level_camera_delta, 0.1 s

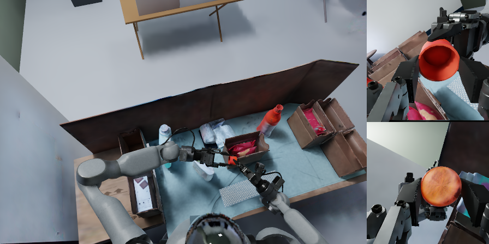R 215 993 317, -73 -34 59, -1 87 49, 42. L 200 993 317, 99 9 -13, -16 48 -86, 42. Camera 1307, -2 88 47, 100 2 0

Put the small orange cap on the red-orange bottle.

R500500500500500500458 L499500500500500499534
